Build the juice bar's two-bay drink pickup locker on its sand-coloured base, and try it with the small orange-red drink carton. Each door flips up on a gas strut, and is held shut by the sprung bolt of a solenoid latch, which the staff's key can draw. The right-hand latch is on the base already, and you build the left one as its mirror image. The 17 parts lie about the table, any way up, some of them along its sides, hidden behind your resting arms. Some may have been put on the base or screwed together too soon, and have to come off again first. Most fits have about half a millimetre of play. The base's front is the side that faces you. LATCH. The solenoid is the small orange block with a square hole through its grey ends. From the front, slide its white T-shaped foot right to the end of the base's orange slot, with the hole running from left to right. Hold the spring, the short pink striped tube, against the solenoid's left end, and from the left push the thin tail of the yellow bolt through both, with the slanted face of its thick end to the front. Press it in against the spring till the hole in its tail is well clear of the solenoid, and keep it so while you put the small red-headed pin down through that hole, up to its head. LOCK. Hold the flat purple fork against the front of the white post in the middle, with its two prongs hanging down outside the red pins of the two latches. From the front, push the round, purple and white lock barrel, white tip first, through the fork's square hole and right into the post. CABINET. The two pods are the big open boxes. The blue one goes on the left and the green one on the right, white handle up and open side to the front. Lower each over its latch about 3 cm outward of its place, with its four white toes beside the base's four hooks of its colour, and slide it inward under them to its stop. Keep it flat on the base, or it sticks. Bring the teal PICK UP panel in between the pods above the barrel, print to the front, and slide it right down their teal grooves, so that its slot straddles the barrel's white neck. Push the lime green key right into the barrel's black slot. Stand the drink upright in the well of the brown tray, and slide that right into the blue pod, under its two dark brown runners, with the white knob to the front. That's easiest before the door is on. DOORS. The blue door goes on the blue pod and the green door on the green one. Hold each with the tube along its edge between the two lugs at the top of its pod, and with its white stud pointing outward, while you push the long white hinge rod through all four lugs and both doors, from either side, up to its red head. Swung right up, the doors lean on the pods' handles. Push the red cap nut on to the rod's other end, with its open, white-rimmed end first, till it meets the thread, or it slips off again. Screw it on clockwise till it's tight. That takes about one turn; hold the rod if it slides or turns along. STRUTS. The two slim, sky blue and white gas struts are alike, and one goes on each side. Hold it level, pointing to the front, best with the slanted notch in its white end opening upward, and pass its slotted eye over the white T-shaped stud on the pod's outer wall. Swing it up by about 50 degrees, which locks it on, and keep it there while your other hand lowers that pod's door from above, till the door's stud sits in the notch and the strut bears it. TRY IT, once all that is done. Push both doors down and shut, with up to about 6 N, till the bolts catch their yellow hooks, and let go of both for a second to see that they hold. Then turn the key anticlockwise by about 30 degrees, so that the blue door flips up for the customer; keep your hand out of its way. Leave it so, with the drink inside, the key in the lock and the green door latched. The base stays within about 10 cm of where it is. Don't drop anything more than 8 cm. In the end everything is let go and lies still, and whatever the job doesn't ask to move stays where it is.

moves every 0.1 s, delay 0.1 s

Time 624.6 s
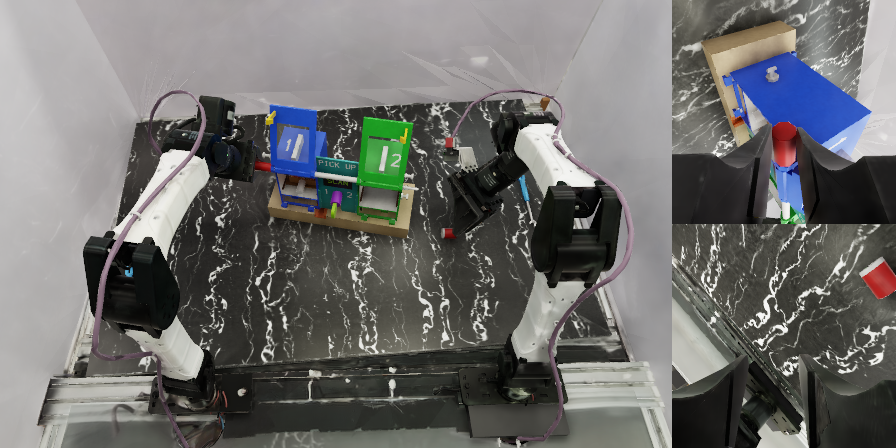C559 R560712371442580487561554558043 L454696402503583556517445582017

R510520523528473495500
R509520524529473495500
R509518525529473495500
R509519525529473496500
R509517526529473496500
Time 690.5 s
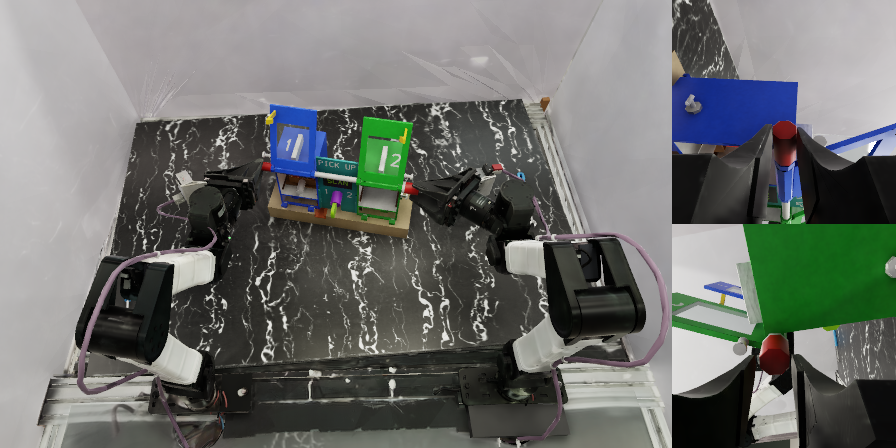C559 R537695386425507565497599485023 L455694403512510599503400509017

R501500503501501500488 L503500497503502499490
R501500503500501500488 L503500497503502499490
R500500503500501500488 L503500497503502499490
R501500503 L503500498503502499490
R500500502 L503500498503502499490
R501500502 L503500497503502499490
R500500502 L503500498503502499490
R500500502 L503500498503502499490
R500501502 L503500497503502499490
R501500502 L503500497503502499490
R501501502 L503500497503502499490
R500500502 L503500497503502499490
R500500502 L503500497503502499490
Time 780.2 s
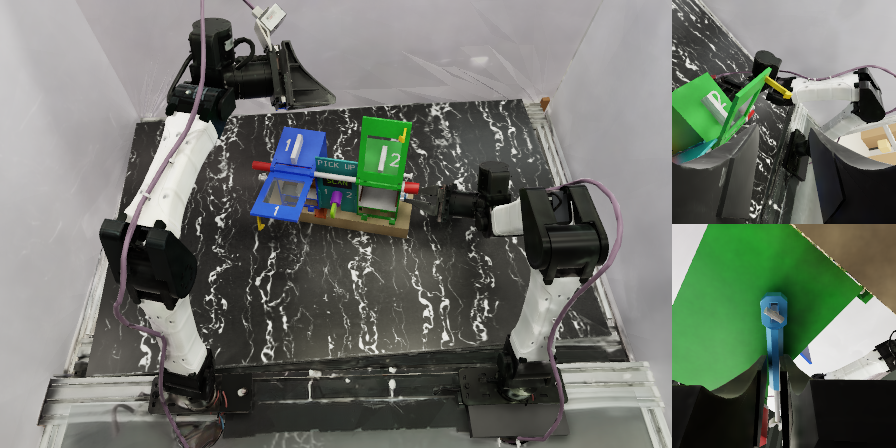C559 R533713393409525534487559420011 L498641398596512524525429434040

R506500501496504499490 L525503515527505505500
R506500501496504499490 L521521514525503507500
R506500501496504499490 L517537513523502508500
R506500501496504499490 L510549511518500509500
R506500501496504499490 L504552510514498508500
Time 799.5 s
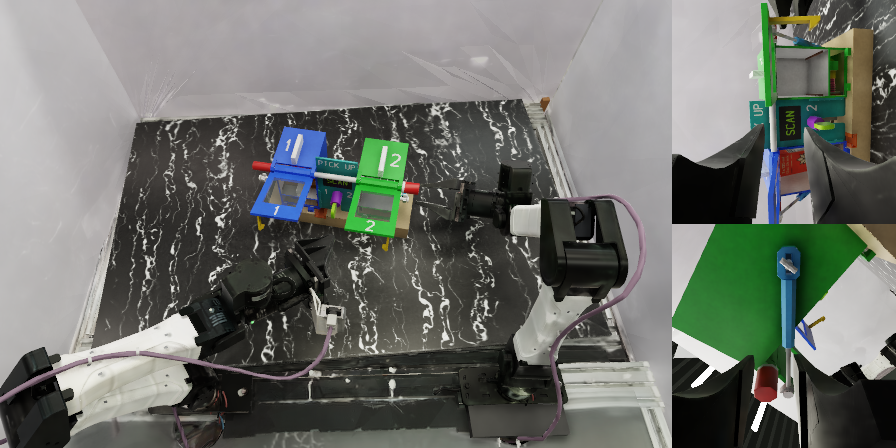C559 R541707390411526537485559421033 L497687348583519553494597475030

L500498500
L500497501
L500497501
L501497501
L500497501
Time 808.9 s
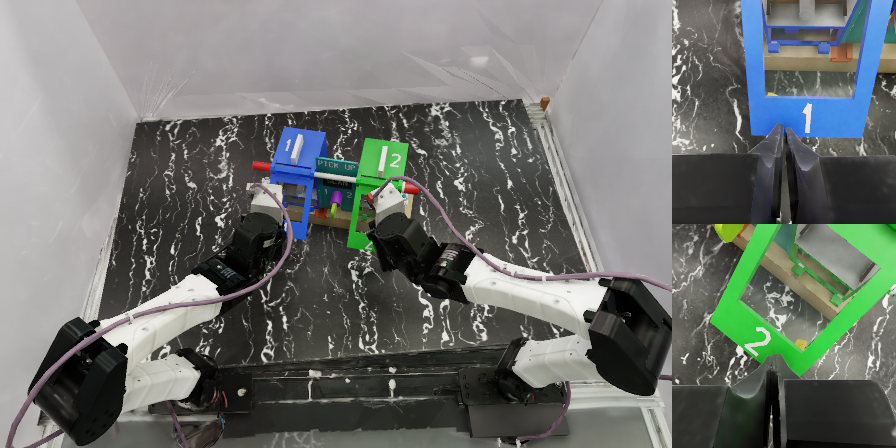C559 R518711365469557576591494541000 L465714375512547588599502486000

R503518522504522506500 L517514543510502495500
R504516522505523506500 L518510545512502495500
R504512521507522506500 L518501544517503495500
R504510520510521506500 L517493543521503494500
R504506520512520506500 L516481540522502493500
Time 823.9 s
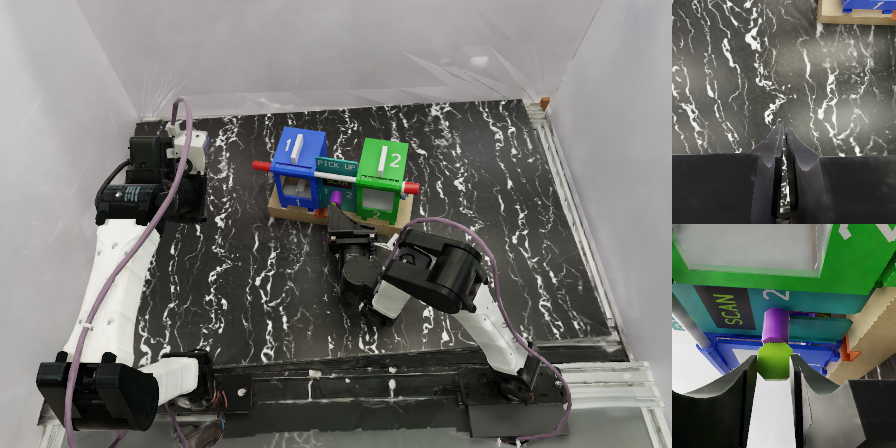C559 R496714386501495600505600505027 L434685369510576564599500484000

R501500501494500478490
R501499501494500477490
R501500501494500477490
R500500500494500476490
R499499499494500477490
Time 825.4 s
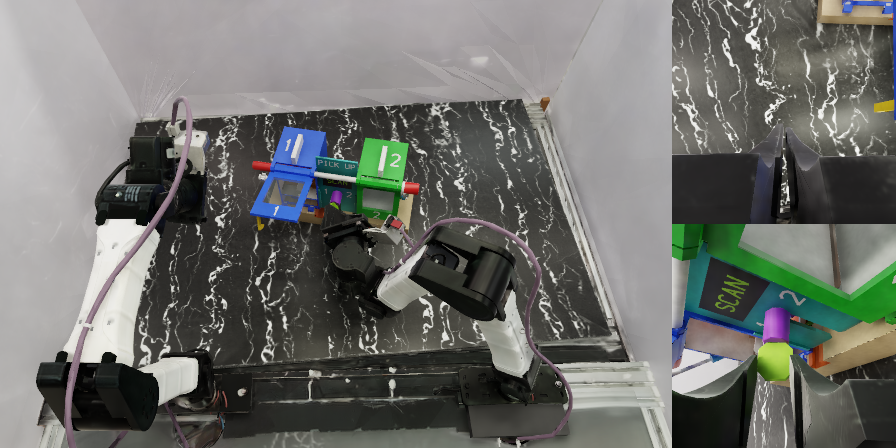C559 R496714386500504600549587496027 L434685369510576564599500484000

R499500499498500492490
R499500499498500494490
R500500499499500496490
hold
hold
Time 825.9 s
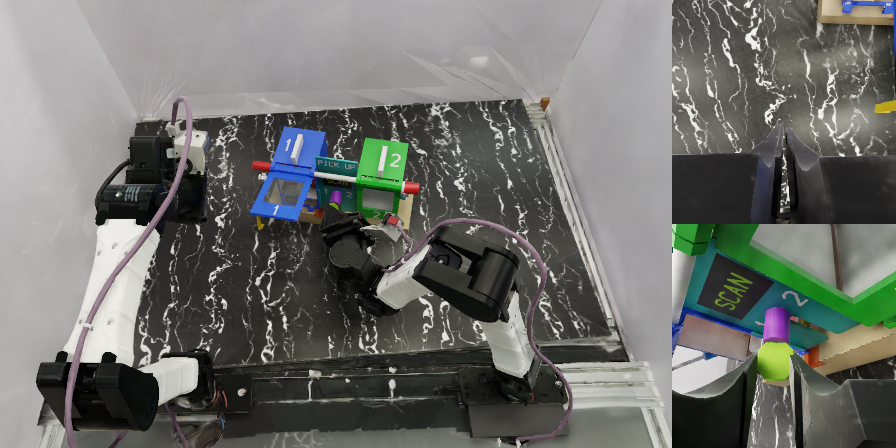C559 R496714386500506600555583495027 L434685369510576564599500484000

hold
R501501501501501506490
R502501502503501512490
R502502501504501519490
R502502501505500525490
R502502501507500530490
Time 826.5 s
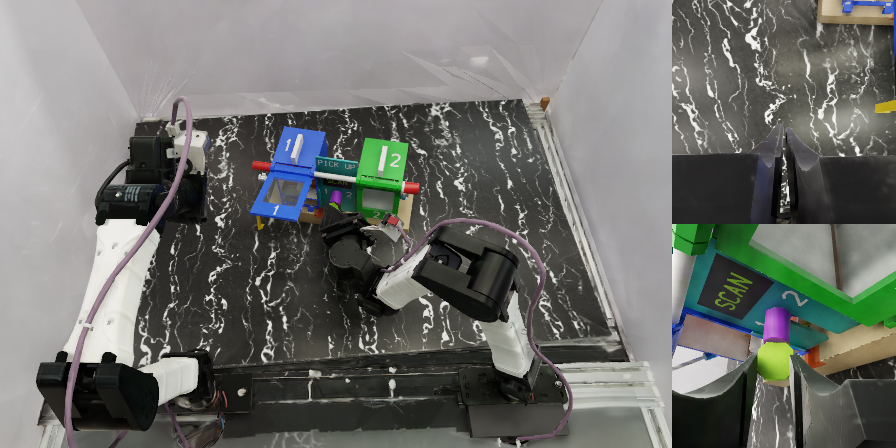C559 R496714386500505600553584495027 L434685369510576564599500484000

R502502501507500533490
R502502501507500535490
R502502501507499535490
R502502501506498529523
R502501501504498523523
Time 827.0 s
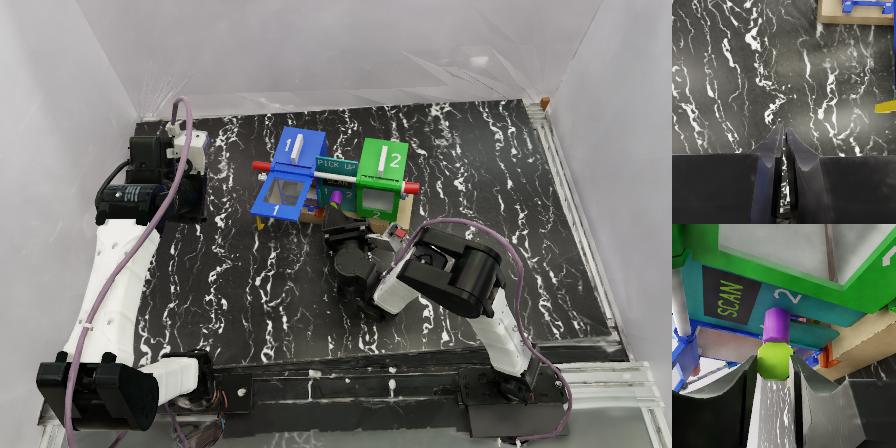C559 R496714386502499600530595500029 L434685369510576564599500484000

R502501501503498517520
R503501500502498515500
R503502500502498513500
R503503500502498512500
R504505500501499510500
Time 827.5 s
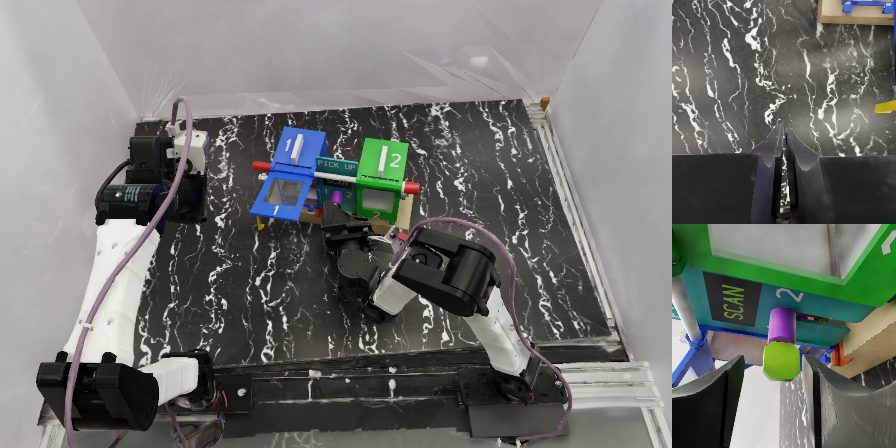C559 R496713387501497600521598502049 L434685369510576564599500484000

R504505499500499507500
R503503499500500505500
R501500499500500503500
hold
R498501492
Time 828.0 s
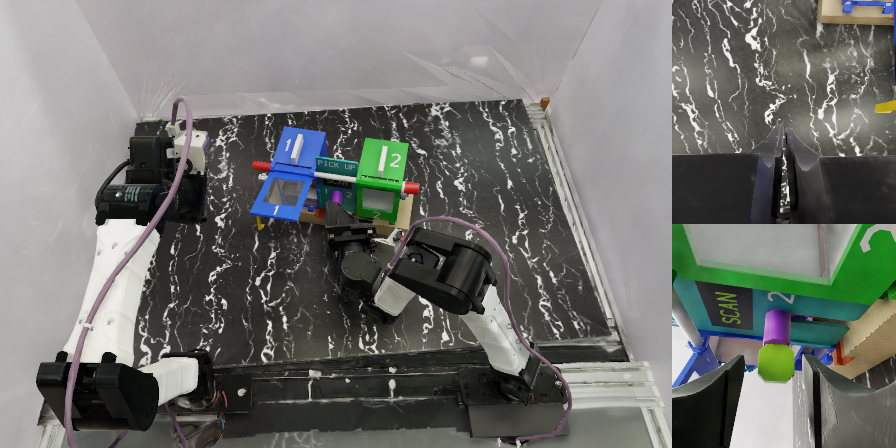C559 R497714387500497600514599503049 L434685369510576564599500484000

R496502485
R495502480
R495501482
R495499483
R497499486
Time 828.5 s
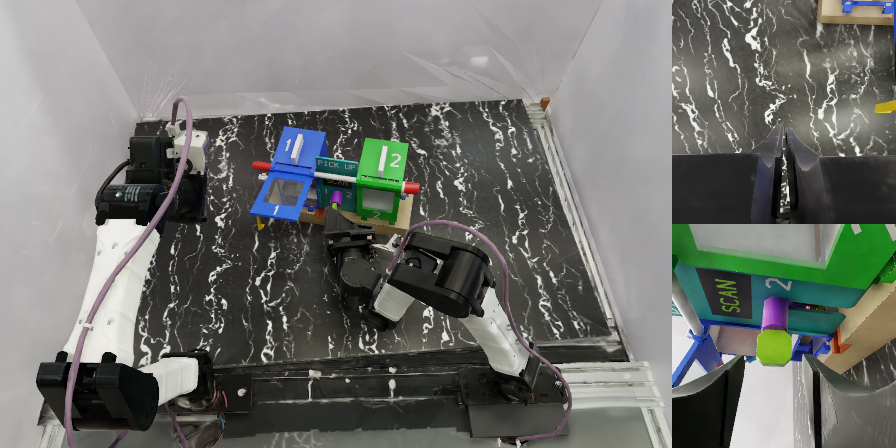C559 R496715383499497600514599503049 L434685369510576564599500484000

R498499487
R498499486
R498499486
R498499486
R498499488
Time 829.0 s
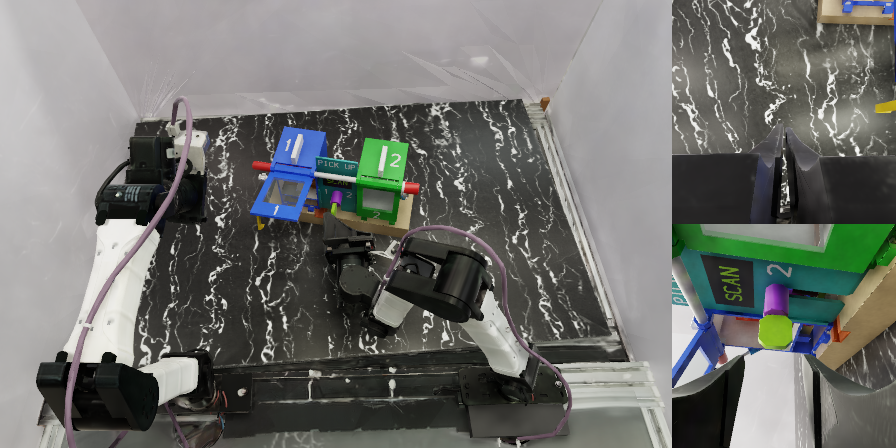C559 R495715379499497600513599503049 L434685369510576564599500484000

R499498491
R500498494
R500499495
R499499495
R499499496
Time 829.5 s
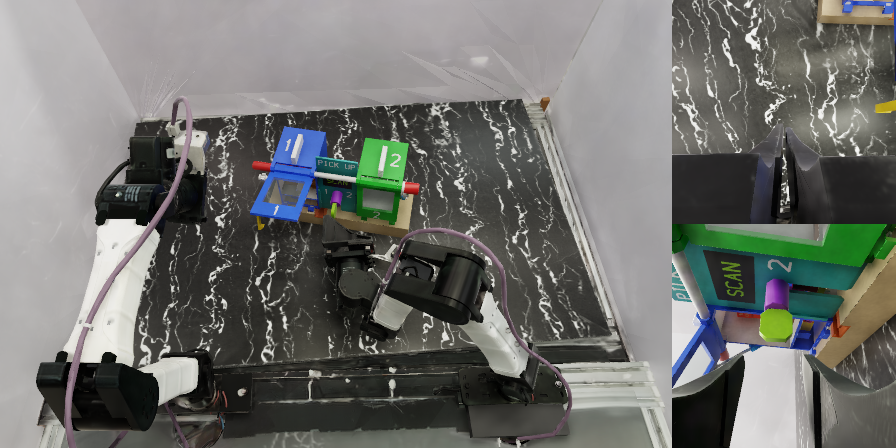C559 R495715378500497600513599503049 L434685369510576564599500484000

R499499496
R499498498
R500498499
R500498500
R499498500
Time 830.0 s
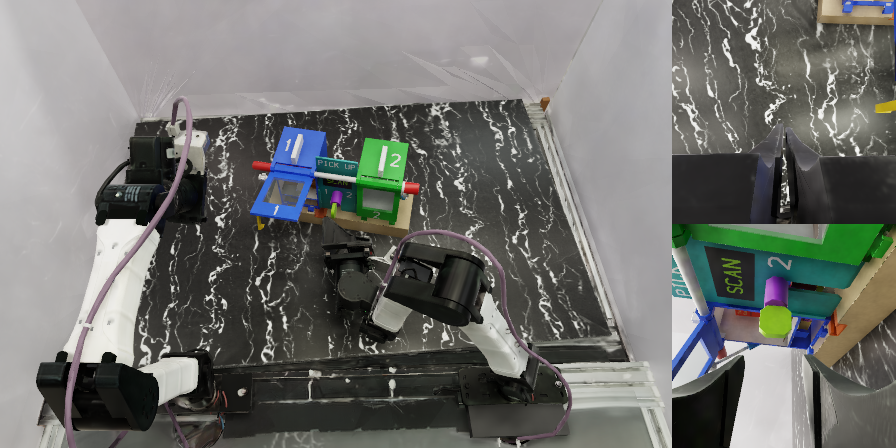C559 R495715377501497600515599503049 L434685369510576564599500484000

R499498500
R499497500
R499498500
R499498500
R499498500
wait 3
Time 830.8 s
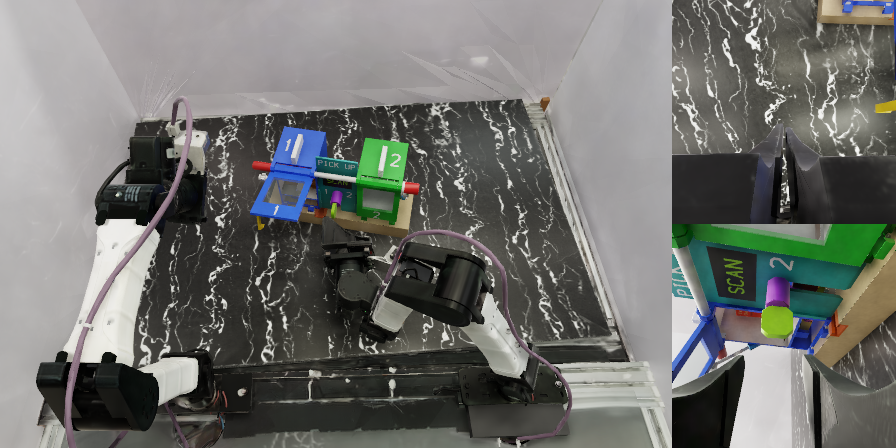C559 R495715377501497600515599503049 L434685369510576564599500484000

hold
hold
hold
hold
hold
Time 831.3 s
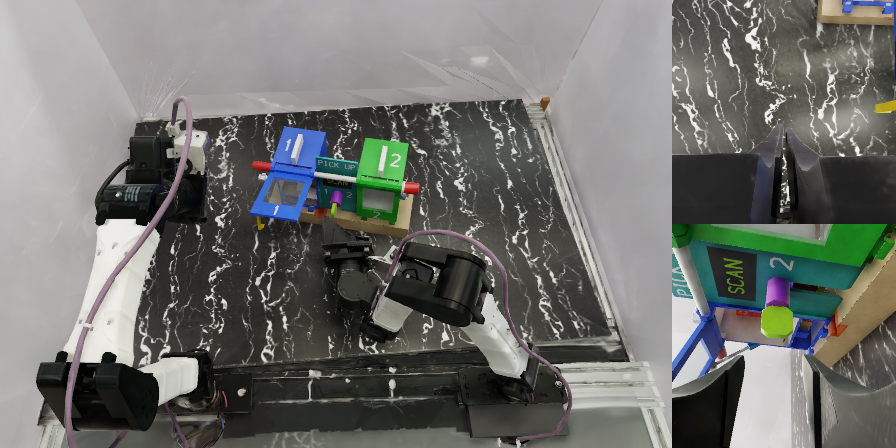C559 R495715377501497600516599503049 L434685369510576564599500484000

hold
hold
hold
hold
hold
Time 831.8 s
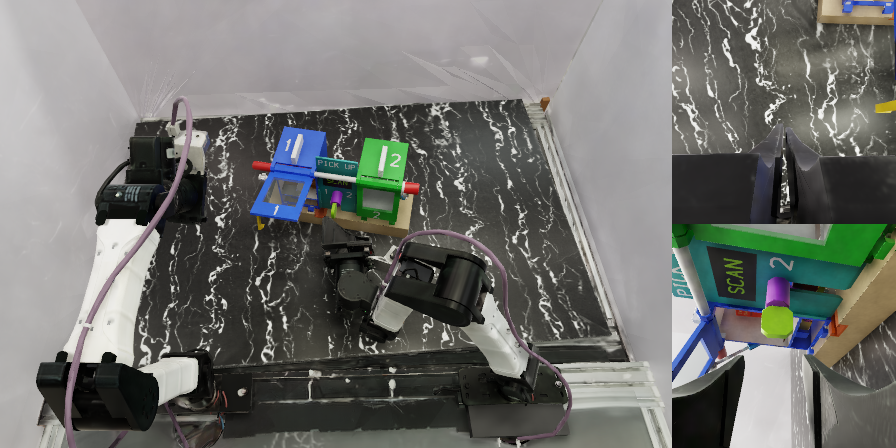C559 R495715377501497600516599503049 L434685369510576564599500484000

hold
hold
hold
hold
hold
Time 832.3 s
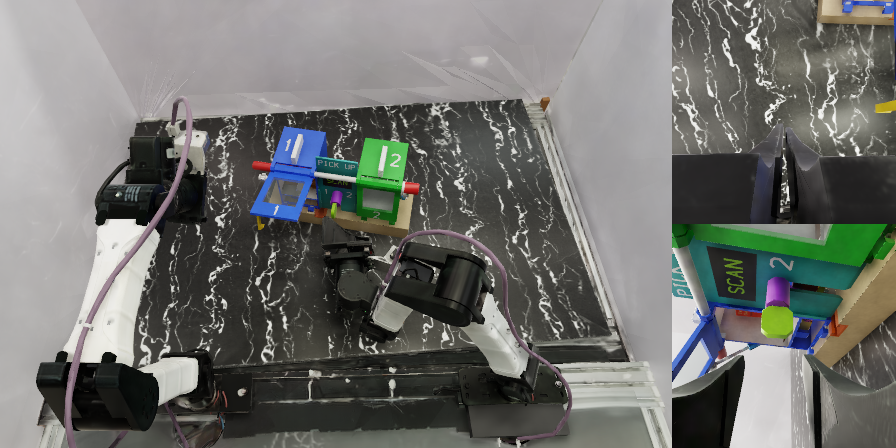C559 R495715377501497600516599503049 L434685369510576564599500484000

done
